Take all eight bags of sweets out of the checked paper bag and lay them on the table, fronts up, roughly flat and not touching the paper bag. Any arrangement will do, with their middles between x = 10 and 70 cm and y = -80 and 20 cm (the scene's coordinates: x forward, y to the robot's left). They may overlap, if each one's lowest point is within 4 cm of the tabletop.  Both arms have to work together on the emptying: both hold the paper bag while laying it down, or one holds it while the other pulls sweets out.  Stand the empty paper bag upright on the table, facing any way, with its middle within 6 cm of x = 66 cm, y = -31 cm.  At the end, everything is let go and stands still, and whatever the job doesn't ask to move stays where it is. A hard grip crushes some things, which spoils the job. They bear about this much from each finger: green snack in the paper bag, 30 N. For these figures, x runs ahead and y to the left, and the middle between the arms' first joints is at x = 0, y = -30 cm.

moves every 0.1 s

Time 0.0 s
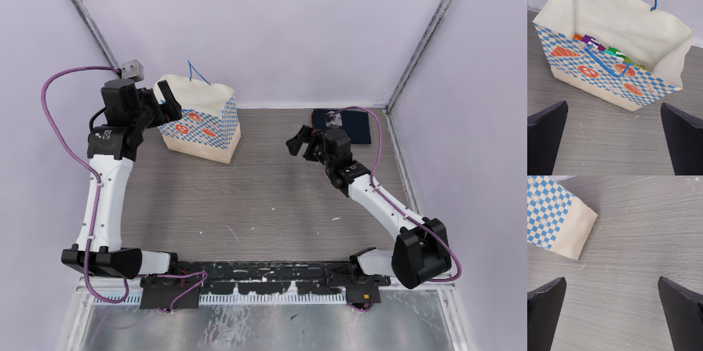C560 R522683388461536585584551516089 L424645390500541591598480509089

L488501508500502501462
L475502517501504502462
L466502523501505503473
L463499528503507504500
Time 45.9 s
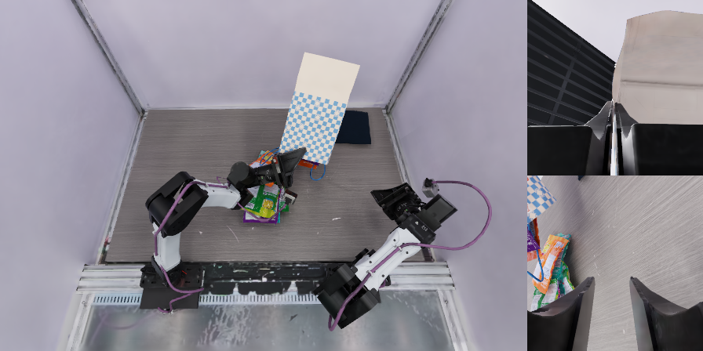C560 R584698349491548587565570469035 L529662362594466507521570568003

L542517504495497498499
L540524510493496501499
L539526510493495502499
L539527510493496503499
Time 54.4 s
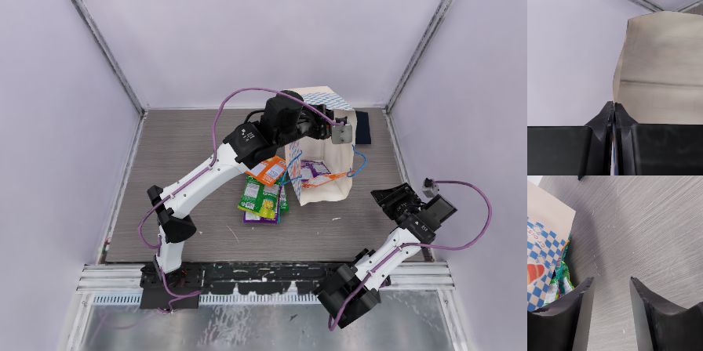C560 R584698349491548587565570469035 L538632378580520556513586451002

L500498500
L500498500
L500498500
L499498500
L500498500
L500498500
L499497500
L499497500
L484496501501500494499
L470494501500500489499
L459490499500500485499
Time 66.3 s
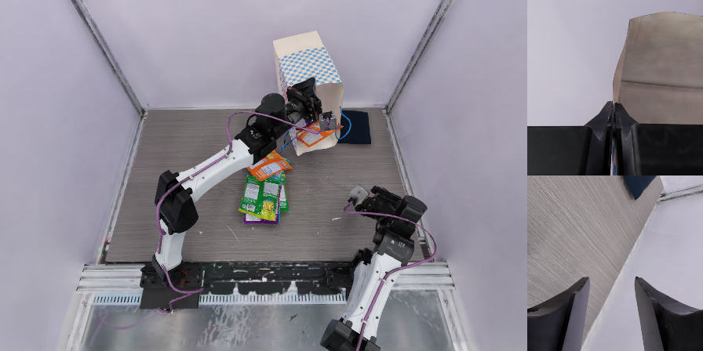C560 R580702346488545588546423545044 L533634405574487566522597494003

R477497510507485476500 L503539510491499512499
R480491513510490483500 L501532509493499510499
R483489516512495486500 L500527508494499508499
R487490515510497489500 L499521507495499507499
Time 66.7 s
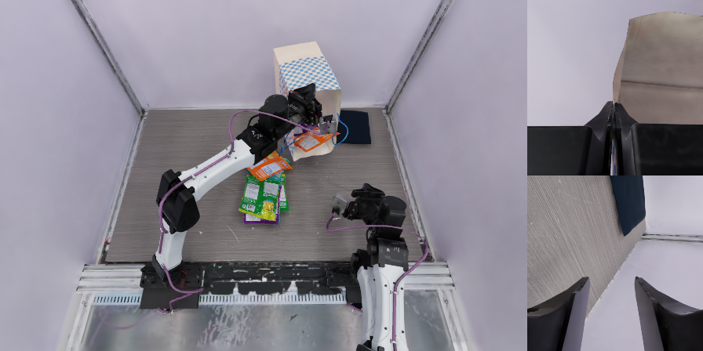C560 R569702349476542588522414546044 L534641406575495566516598489003

R481487516512496490500 L498514505497499505499
R483484518514498491500 L499506502498499503499
R486486517512499493500
R480487518512496493500 L500495499
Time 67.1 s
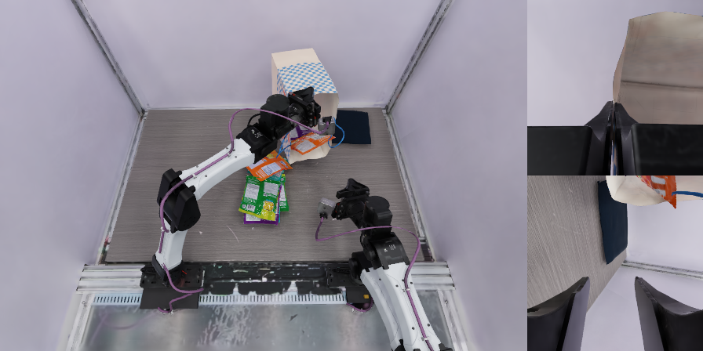C560 R560700352468536588510409540044 L534644407574500567512598486002

R480484520514497492500 L500496499
R483486518513497493500 L500498499
R476484519514494492500
R476480521516495491500
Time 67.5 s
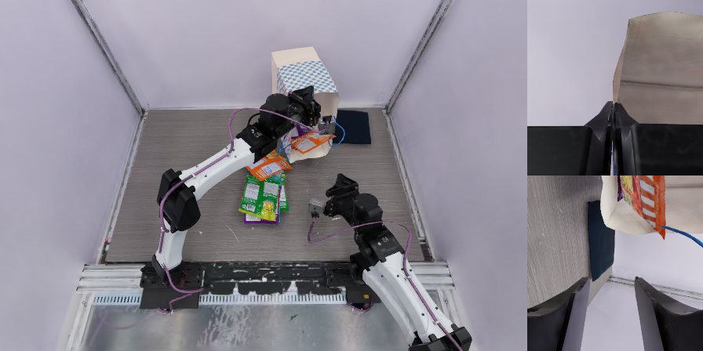C560 R552699356463532587500406534044 L534643407574500567512598487002

R479480519515496492500
R477483524515495492500
R485483529516498493500
R486483532516499493500
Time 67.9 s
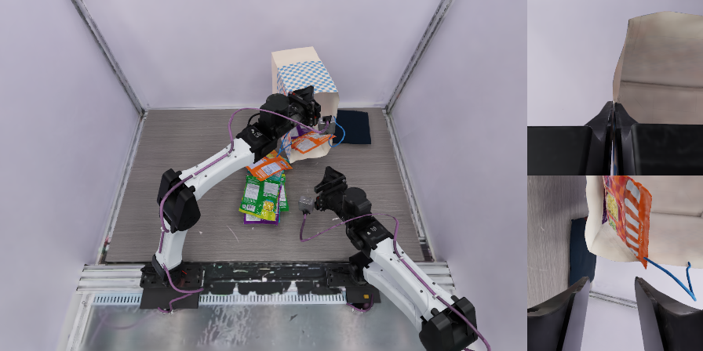C560 R544698363458529586490404527044 L534643407574500567512598487002

R490484524514500495500
R493481520514500497500
R495477518515501498500
R495481518513501498500
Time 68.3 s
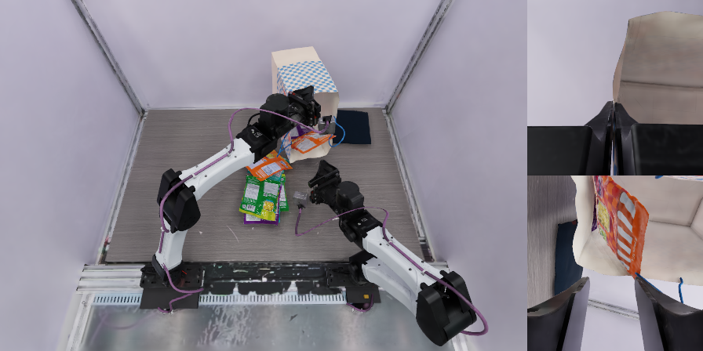C560 R541698369457525587485403521044 L534643407574500567512598487002

R496484517511501498500
R497484514510501499500
R498479513511501500500
R498480513510502500500
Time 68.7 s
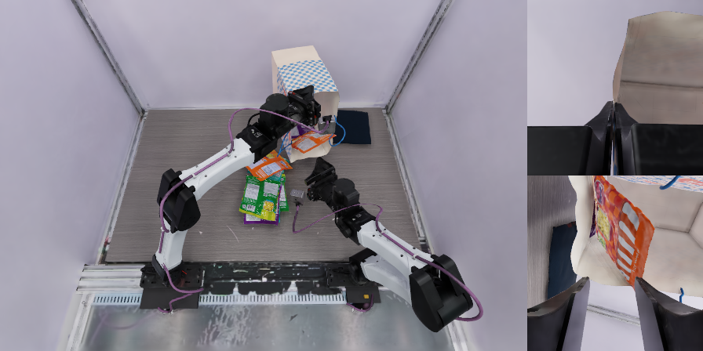C560 R539699373457524587482403518044 L534643407574499567513598487002

R498481513509502499500
R498481512509502499500
R500478511509502500500
R500476509509502501500
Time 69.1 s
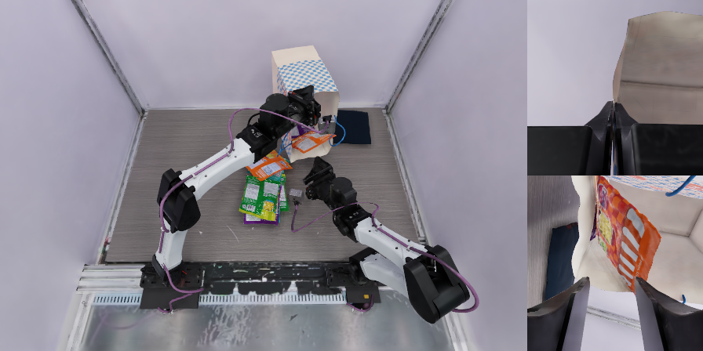C560 R539701374457525587479404517044 L534643407574499567513598487002

R501476507508502502500
R501477507508502502500
R502478507507502502500
R502478506507502501500
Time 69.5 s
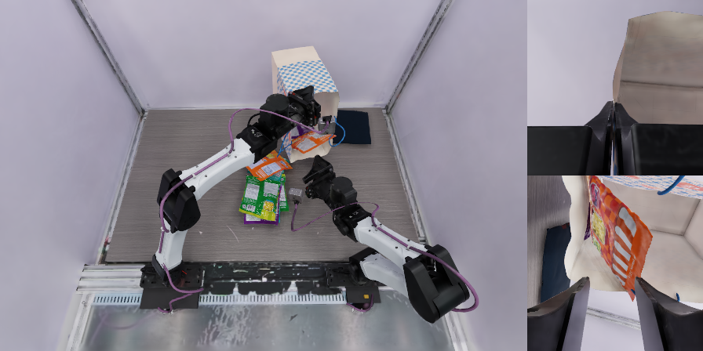C560 R538699375457522587480403515044 L534643407574499567513598487002

R501482505506502501500
R501488503504502501500
R502495501
R502499501
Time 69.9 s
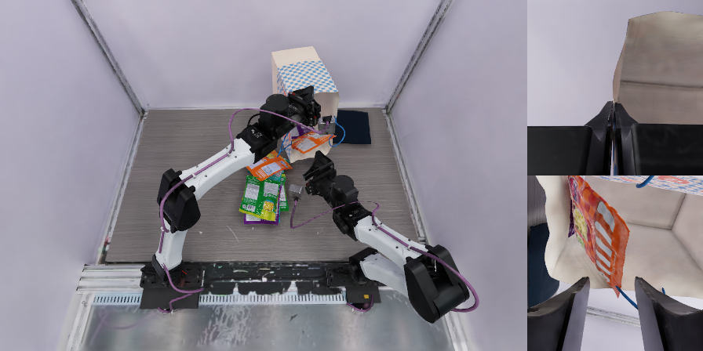C560 R539695376458518589481402510044 L534643407574499567513598487002

hold
hold
hold
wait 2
R495503513
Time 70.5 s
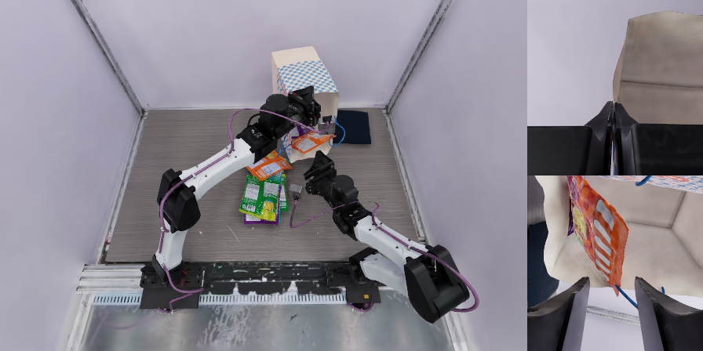C560 R539695377459518589481402510044 L534643407574499567513598487002

R491504524
R490504524
R491501522
R492494518503499501500
